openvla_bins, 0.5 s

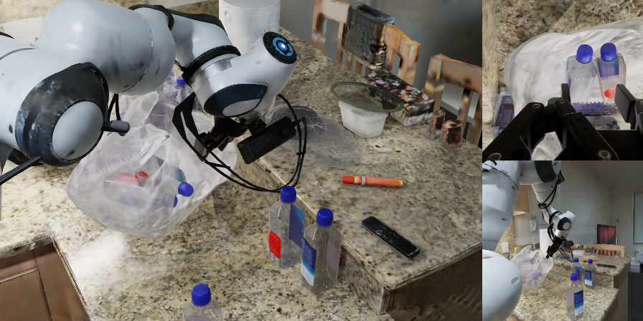R -62 -22 1268, -37 48 80, -71 41 -57, 51. Camera 886, 0 -83 -56

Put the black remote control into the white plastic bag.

169 131 100 127 135 130 173
